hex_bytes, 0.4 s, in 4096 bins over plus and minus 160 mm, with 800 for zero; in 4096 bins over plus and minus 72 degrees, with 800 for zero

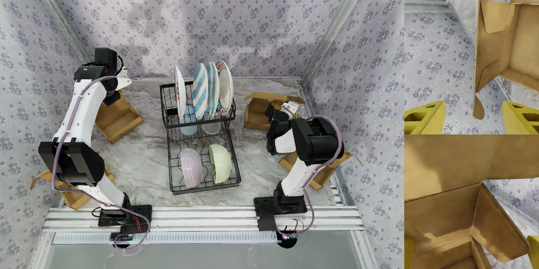R 373 742 560, 49 18 86, 86 6 -50, 91. L -382 588 528, -49 75 44, 55 66 -52, 45. Camera 852, -1 86 50, 100 1 0

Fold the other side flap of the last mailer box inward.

8017FA7FC7FE80080503780080080080080080084E
